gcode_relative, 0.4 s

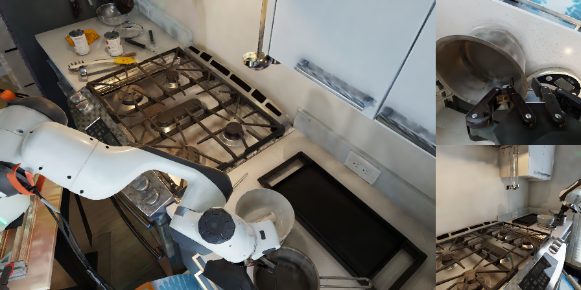R 749 -374 84, 39 8 -92, -65 74 -21, 41. Camera 556 -677 940, 15 65 -74, 98 -21 1

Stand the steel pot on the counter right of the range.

G91 G1 X-29.3 Y1.2 Z65.9 A0.0 B0.0 C0.0 S39.8
